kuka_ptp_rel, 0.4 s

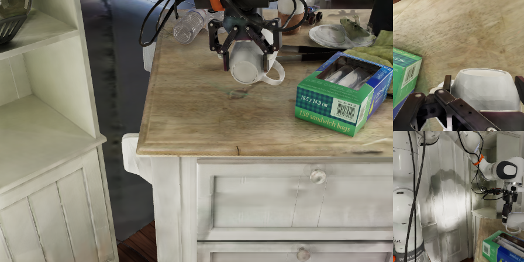R joints -7 7 -11 -123 1 121 53, 485 -162 84, -17 3 -99, 93 35 -15, 79. Camera 20 538 485, 54 -63 -55, -76 -65 0

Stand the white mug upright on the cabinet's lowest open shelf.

PTP_REL {A1 4.90, A2 -2.68, A3 2.38, A4 -3.27, A5 -4.78, A6 5.96, A7 7.93}
GRIP(39.2)
